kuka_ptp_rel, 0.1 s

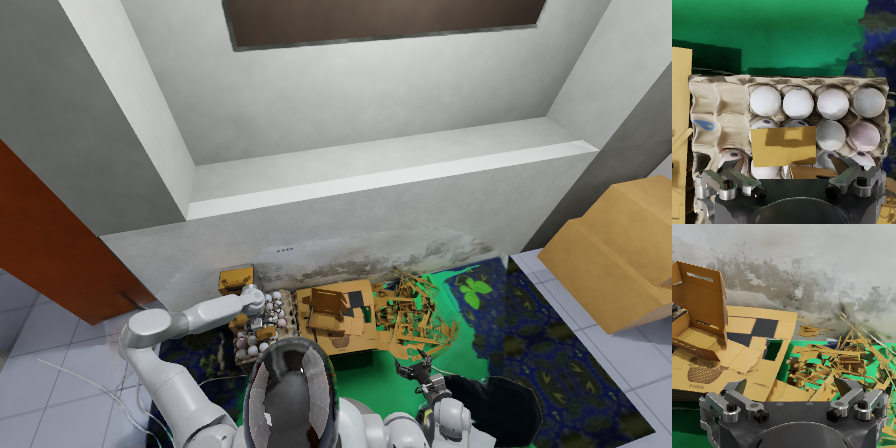R joints -110 77 74 137 15 -35 -42, 307 -338 394, 80 20 -57, 27 -96 3, 97. L joints 136 44 -76 -96 15 -21 52, 464 260 288, 6 4 -100, -26 97 2, 96. Camera -56 -60 1543, 68 -1 -74, -3 -100 0

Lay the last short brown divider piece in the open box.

L: PTP_REL {A1 1.09, A2 0.70, A3 0.05, A4 1.15, A5 -0.12, A6 0.19, A7 -0.58}
L: GRIP(96.6)
